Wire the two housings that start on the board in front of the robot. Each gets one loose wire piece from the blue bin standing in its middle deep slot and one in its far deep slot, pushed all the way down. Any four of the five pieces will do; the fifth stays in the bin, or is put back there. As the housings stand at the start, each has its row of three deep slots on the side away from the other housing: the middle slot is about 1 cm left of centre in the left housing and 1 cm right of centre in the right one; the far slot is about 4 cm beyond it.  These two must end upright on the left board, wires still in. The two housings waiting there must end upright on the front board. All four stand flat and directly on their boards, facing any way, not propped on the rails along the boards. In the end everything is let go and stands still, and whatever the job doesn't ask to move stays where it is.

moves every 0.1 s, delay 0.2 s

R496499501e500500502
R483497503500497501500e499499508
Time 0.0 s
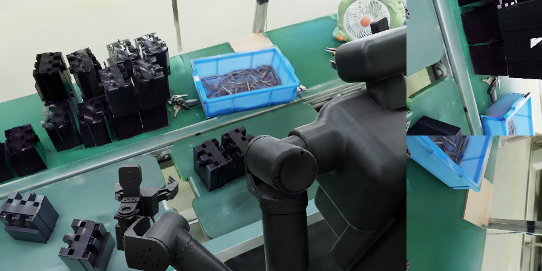C551 R618716514449557564579501562108e660711400 L460721389501557582600498501108e532701298

R465495506501493502500e498498516
R451493508501490503500e496496523
R438490507501488503500e495494530
R430488505501487503500e495491535
R425488500500485502500e495488539
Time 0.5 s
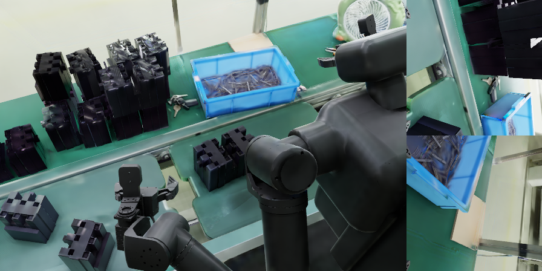C551 R602714516440555559572503570108e659709407 L460721389501557582600498501108e532701298

R426491496500485500500e494484542
R430493493500486498500e494481542
R437498489499487496500e495478542
R448502489499489494500e496474542
R460508490498491492500e498472539
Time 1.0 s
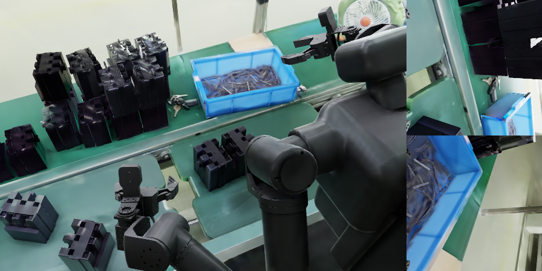C551 R564711513427554541552506585108e657702426 L460721389501557582600498501108e532701298

R472512493497493491500e498470536
R484514497498495490500e500469533
R496516502498498489500e501470528
R505517506498501489500e502471524
R511515508498502490500e503473520
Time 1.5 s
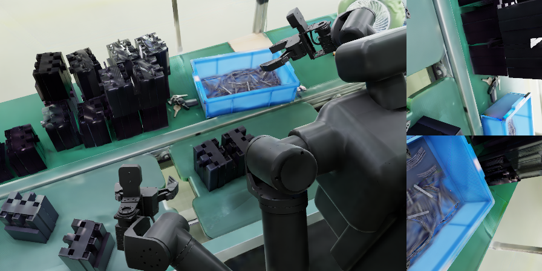C551 R548717508431567528541504591108e656688444 L460721389501557582600498501108e532701298

R515512510498502491500e503476516
R515509511499503492500e502480512
R513506509500503494500e502485509
R509503506500502497500e502491505
R505501504e501496502
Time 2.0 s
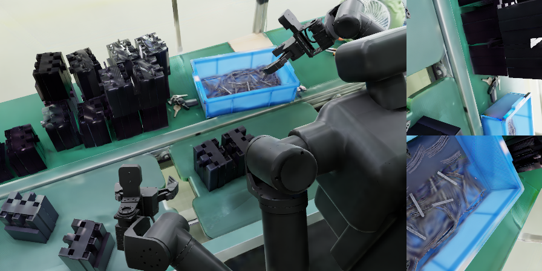C551 R553724511443578528545501589108e657677453 L460721389501557582600498501108e532701298

R502500502
hold
hold
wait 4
R489510503500496499460
R477519506500492499460
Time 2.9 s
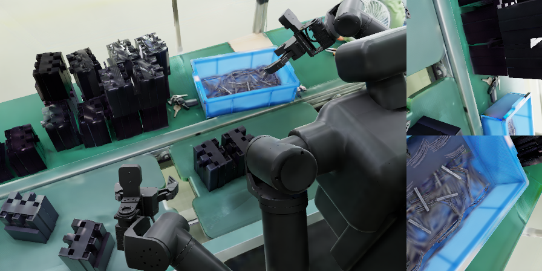C551 R555724513445579528546500589108e657675454 L460721389501557582600498501108e532701298

R474521504499491498460
R475521505499492498460
R474520507500492499460
R476520505500492499460
R485513503500495499472
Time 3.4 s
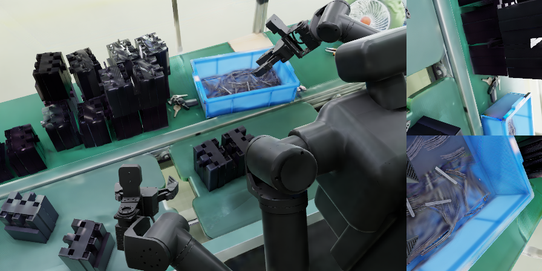C551 R546732516443580521535500594062e649673457 L460721389501557582600498501108e532701298

R488509502500496499486
R487509503500496499495
R487510502500496499500
R489508501500497500500
R491506501500497500500
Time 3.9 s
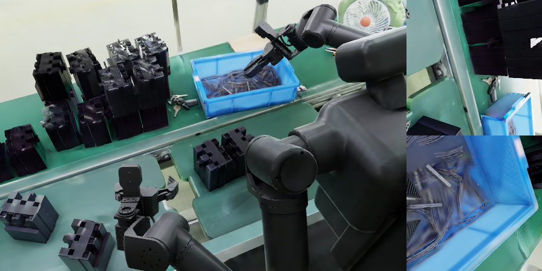C551 R537740518443581516526500597023e640671458 L460721389501557582600498501108e532701298

R493505500
R493504500500498500500
R493505500499497500500
R493505500
R494503501
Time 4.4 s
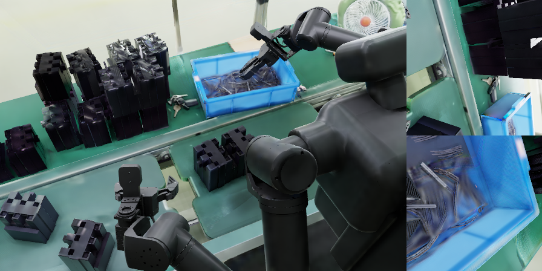C551 R533743519442581512521500598022e635671458 L460721389501557582600498501108e532701298

R495501499
R497500499
R498500498
R498500498
R498500498
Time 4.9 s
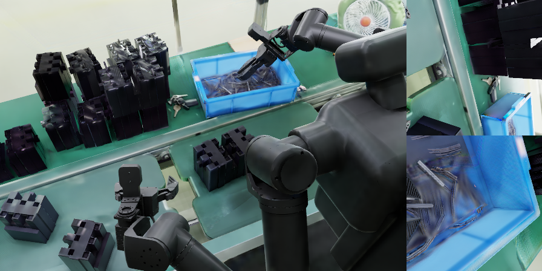C551 R532744520442581512520500598022e632670458 L460721389501557582600498501108e532701298

R498500498
R499500498
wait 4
R500507500
R500513499
R500516498
R500513499
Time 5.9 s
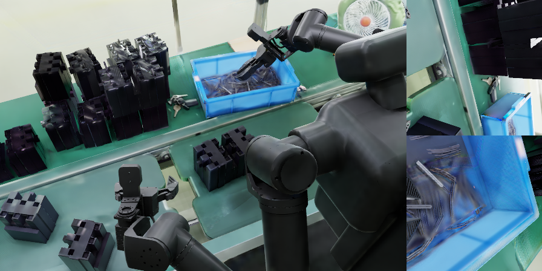C551 R531744519442580512520500598022e632670458 L460721389501557582600498501108e532701298

R500510499
R500508499
R499508499
R499508499
R500508499
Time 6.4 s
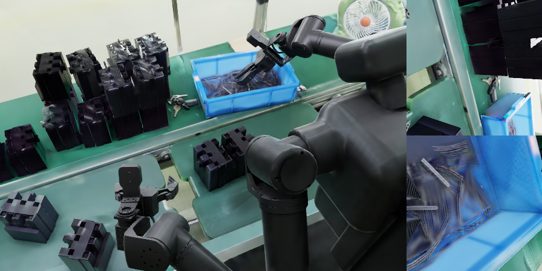C551 R531750519442581512520500598022e630672456 L460721389501557582600498501108e532701298

R501506499
R502506499
R502505498
R502505498
R503506498
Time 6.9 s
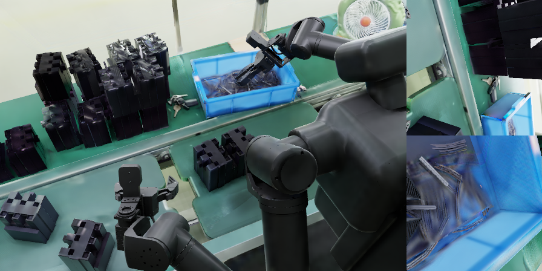C551 R531751519441580512520500598022e629673456 L460721389501557582600498501108e532701298

R503506498
R502505498
R502505498
R502505498
R502505498
R502505498
R502505498
R502505498
R502504498500500499478
R503504498500500499478
R503481499503502501486
R502457496505504504500
R494441491510506509500
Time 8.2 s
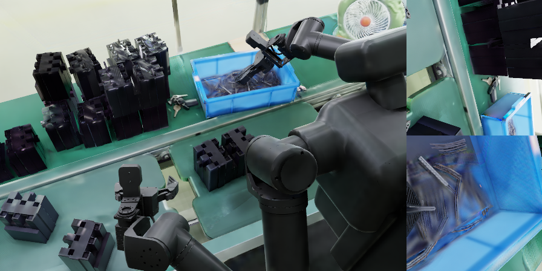C551 R531751519442580513520499598004e631674456 L460721389501557582600498501108e532701298

R488439484514507512500
R486449470513507513497
R486454464513507513497
R485457460513507512496
R485458459512508512496
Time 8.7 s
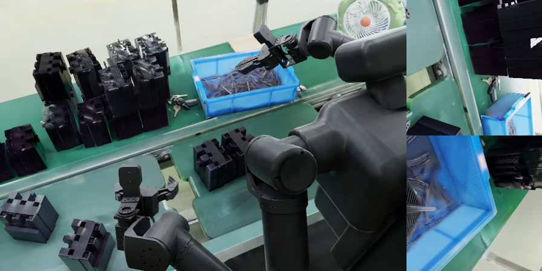C551 R529729512435568534533485593004e645678454 L460721389501557582600498501108e532701298

R489474474506504508496
R494490489501499503496
R500493503
R500492504
R500492504
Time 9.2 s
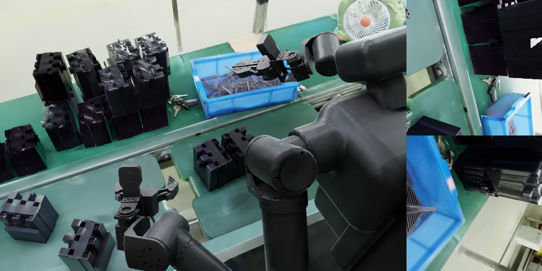C551 R524716497431553549544478587004e648688446 L460721389501557582600498501108e532701298

R500492504
R500494502
R499496501
R500498501
hold
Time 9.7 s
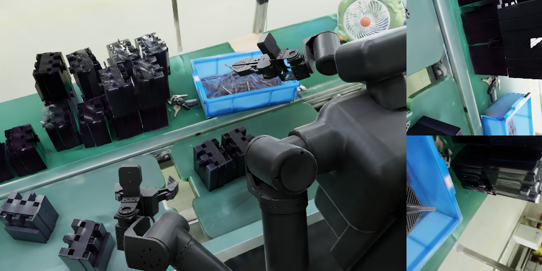C551 R524715498430552549544477587004e648688446 L460721389501557582600498501108e532701298

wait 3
R498498499500500501496e499501499
R493495495498500503496e498501499
R486492488496499506496e497501499
R479487482493498510496e495502499
R475483478491498512496e494502499
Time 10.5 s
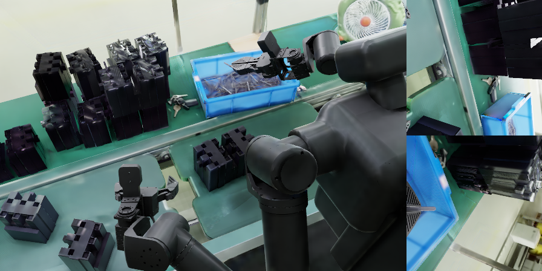C551 R522713497429550549545480587004e648688446 L460721389501557582600498501108e532701298

R473478475489499514496e491503499
R471473473486499515496e490503498
R471469473484500517496e489503498
R473463477482502519496e489503498
R475463479479502519496e488503498
